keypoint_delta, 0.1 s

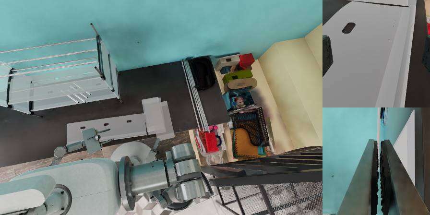R -26 1216 95, 38 -2 93, 0 100 2, 2. L -375 1175 130, 84 39 37, 41 0 -91, 70. Camera 1260, 0 96 27, 100 0 0

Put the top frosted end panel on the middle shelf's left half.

R501488498498506502498497502 L498502500499500503503500495
